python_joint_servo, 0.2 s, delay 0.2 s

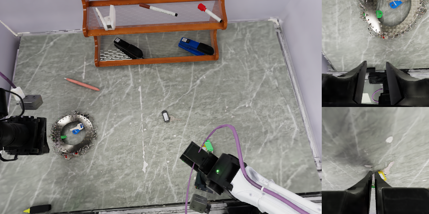R joints 48 84 42 -49 0 -112, 173 -159 27, -1 -1 -100, 34 94 -1, 7. L joints 11 85 69 -66 2 14, 246 350 137, 15 -2 -99, -8 -100 1, 41. Camera 147 -5 748, 31 -1 -95, -7 -100 -1
right.servo_j([0.846, 1.473, 0.731, -0.847, -0.004, -1.949])
right.gripper.move(0.007)
left.servo_j([0.188, 1.484, 1.206, -1.149, 0.036, 0.252])
left.gripper.move(0.041)

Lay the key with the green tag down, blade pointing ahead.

right.servo_j([0.853, 1.382, 0.900, -1.089, 0.000, -1.942])
right.gripper.move(0.000)
left.gripper.move(0.040)
